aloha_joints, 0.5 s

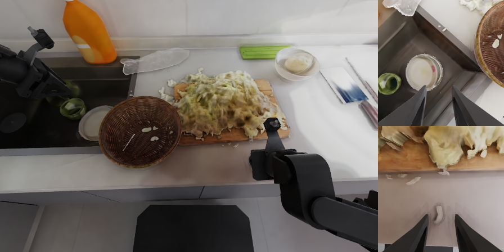R joints -12 38 66 -130 -8 -68 85, 370 -168 30, 41 4 -91, 7 -100 -1, 37. L joints 68 -75 -84 94 77 -26 -46, 531 364 144, 32 -35 -88, -73 -68 1, 35. Torso joints 67. Base. Camera 219 25 483, 50 0 -87, 1 -100 0
[1.187, -1.302, -1.458, 1.640, 1.336, -0.458, -0.798, 0.35, -0.209, 0.670, 1.155, -2.275, -0.139, -1.184, 1.486, 0.37, 0.067, 0.000, 0.000, 0.000]

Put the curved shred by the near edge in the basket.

[1.188, -1.308, -1.456, 1.631, 1.336, -0.457, -0.797, 0.37, -0.209, 0.670, 1.155, -2.268, -0.150, -1.185, 1.470, 0.37, 0.067, 0.000, 0.000, 0.000]
